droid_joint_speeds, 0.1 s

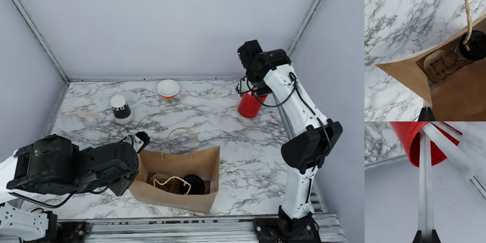R joints 18 120 129 -81 44 -79, 458 -376 270, 44 -58 -68, 88 14 45, 10. L joints -77 89 107 -85 -19 -32, 121 96 301, 40 -28 -87, -65 -76 -6, 2. Camera -85 -34 827, 56 -2 -83, -2 -100 1

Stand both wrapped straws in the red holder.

[-0.05, 0.08, -0.18, 0.19, -0.07, -0.05, 0.90, 0.00, 0.00, 0.00, 0.00, 0.00, 0.00, 1.00]
